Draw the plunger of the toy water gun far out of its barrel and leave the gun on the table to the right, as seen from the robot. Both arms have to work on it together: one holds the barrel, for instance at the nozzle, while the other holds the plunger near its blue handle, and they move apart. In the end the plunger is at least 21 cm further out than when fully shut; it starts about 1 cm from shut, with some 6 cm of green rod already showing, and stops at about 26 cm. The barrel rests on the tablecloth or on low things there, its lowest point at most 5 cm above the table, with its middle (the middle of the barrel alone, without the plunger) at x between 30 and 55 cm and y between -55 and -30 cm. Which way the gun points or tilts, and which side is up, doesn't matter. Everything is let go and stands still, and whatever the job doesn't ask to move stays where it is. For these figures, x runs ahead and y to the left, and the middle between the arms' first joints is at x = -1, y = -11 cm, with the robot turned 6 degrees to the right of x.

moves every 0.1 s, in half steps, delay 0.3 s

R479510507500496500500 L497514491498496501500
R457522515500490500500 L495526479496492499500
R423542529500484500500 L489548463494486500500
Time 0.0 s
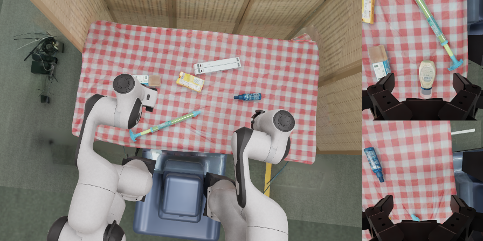C582 R587769277500600503476503403085e561687159 L465770304502600501480501402085e440686187

R409552536498482501500 L489556457494482500500
R394560543497478499500 L487568451492478501500
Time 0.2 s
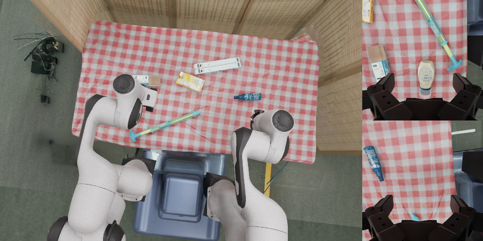C582 R585770277500600503479503402085e561687159 L464771302502600499481500402085e440687187

R389564545499478498500 L489572451491476499500
R389568545500478500500 L488576453491478499500
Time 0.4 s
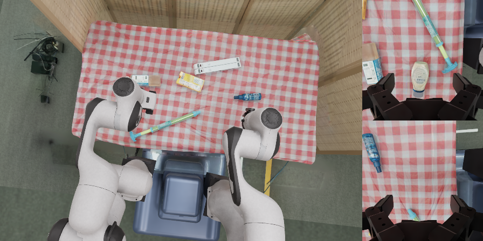C582 R577774280500600503485503401085e563685162 L463776298502600497487497401085e440687185

R392570544498476501500 L488578453492478501500
R395574545498476501500 L490580459492478501500
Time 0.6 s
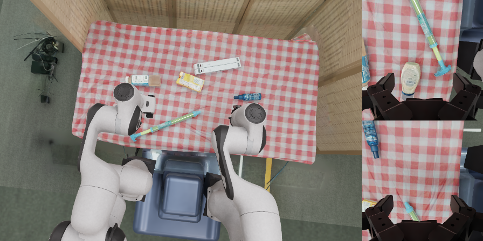C582 R565781284500600502494502400085e564683168 L462784293502600493496493400085e441688183

R393578546498476501500 L489580463492478501500
R399586539500478500500 L491584469491476499500
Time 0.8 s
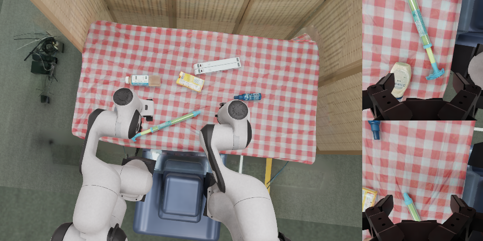C582 R554788288500600502503502400085e565680177 L461791288503599490504489401085e441689183

R408590539499478498500 L493588473492476501500
R426594532499478498500 L496582482492480501500
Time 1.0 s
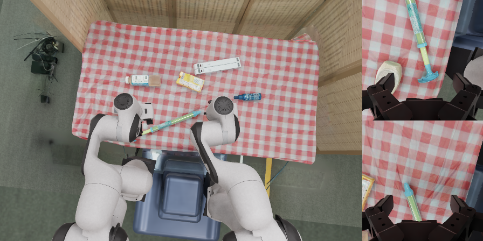C582 R543796293500600501512501401085e564679188 L459800283504599487512486402085e442688183

R442594529498480501500 L496576489494482500500
R471576519500486500500 L499556496497486499500e649500562
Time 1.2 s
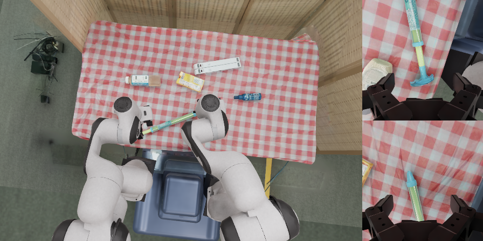C582 R533805296500600501521501402085e563679200 L458808280505598483521483404085e444686188

R484558510500490500500 L499544496500490500500e621508542
R495526504 L501526497500494500500e571508522
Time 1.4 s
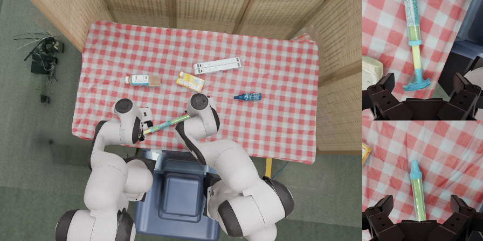C582 R525814299500600500528500404085e561681212 L458817278506598480528479406085e450683196

R499508503 L501518496e522500520
L501502504
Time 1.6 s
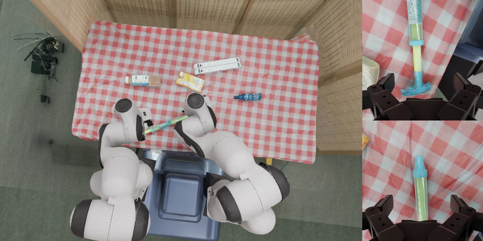C582 R523822300500600500533500406085e561683221 L458821278507597479532478408085e461682202

hold
hold
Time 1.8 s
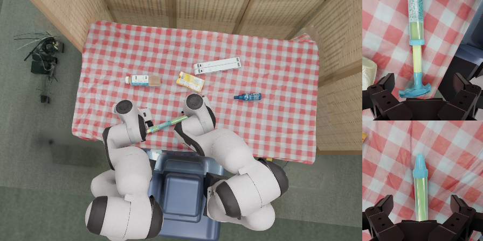C582 R522824300500600500534500406085e560684223 L458824277508597479533477409085e468683203

hold
hold
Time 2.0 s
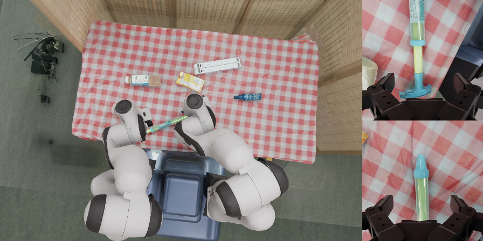C582 R522824301500600500534500406085e560684223 L458824277508597479533477409085e467683204

R501526502499498498468 L506526500500498500468
R501552504499496498468 L510552499501496502468
R500574506500498500471 L510574499500496500471
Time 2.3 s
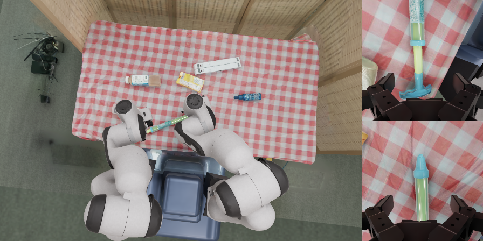C582 R522824301500600500534500406085e560684223 L458824277508597479533477408085e467683204

R499572509501498502482 L505572502500498500480
R500546506503498501492 L502550506502500499489
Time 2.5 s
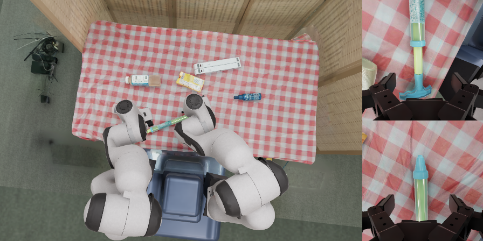C582 R522827300501600500535499406076e560685225 L458826277508597479534477409077e467682208

R497526503 L503532503
R499510503500500500460 L501510502500500500460
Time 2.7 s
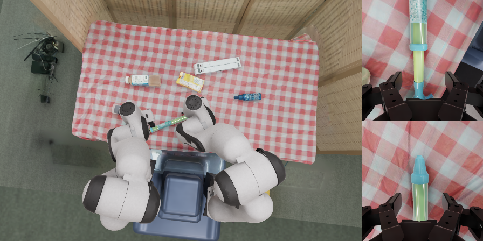C582 R523835301501600499536499407057e560688232 L459834277508597479535477409059e465680219

R499506503500502500460 L500504500500500500460
R499504503500502500460 L501504502500500500460
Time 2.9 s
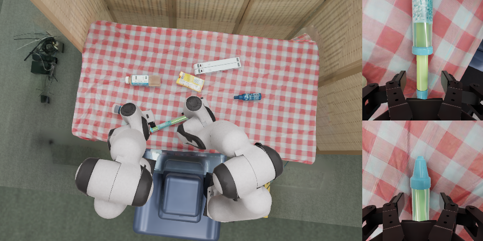C582 R523839301500600500537500407053e560690236 L460838277508597479535477409052e460680229

R498504501500500500461 L500504500500500500460
R498504501500500500471 L500504500500500500464
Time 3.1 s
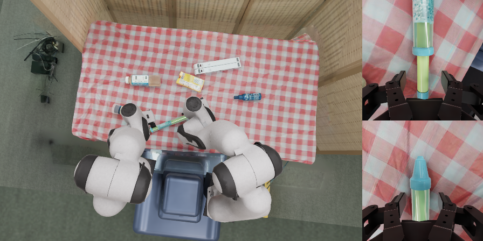C582 R523840301500600500536500407044e559690236 L460839277508597479535478409049e459680231

R498504501500500500475 L501502502500500500473
R498504501500500500475 L501502502500500500482
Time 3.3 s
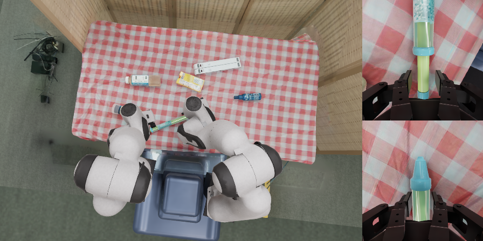C582 R523840301501600500536500407027e559690236 L460839277508597479535478409031e459680231

R498504501500500500475 L501502502500500500484
R498504501 L500502500500500500484
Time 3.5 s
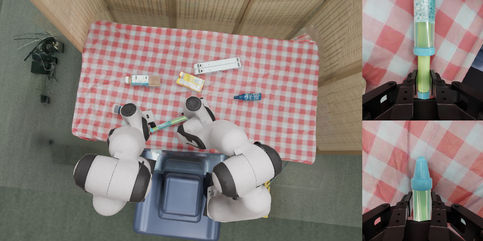C582 R523840301501600500536500407025e559690236 L459839277508597479535478409017e459680231

R498504501 L500502500500500500484
R498504501
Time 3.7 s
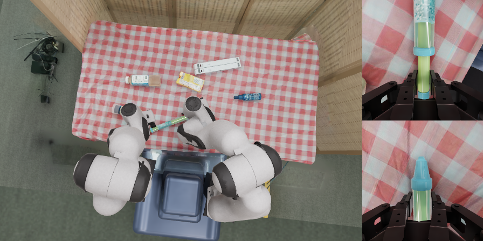C582 R523840301501600500536500407025e559690236 L459839277508597479535477409017e459680232

R498504501
R506486500 L503486501
R513468500500502500490 L505470502
R546456499500506500490 L517456507500506500490
R573454496500510500490 L527456510500510500490
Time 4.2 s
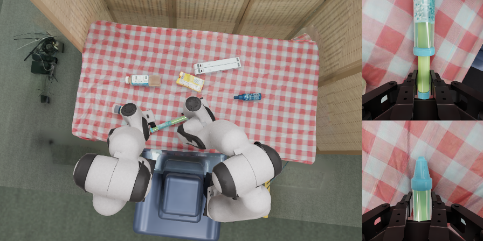C582 R523840301501600500536500407025e559690236 L460839277508597479535477409017e460680231

R598476495498512501490 L536476511500512500490
R601490497499514503490 L536492513499512498490
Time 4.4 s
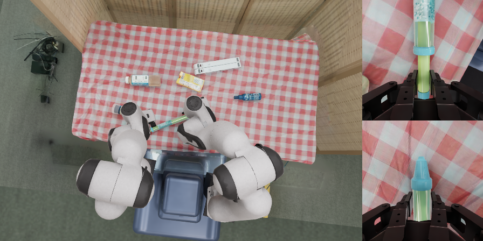C582 R524836302501600500535500406025e560689233 L460836278507597479534478409017e462680225

R602500496501512502490 L537500515500512500490
R605498497503512501490 L538502517500512500490
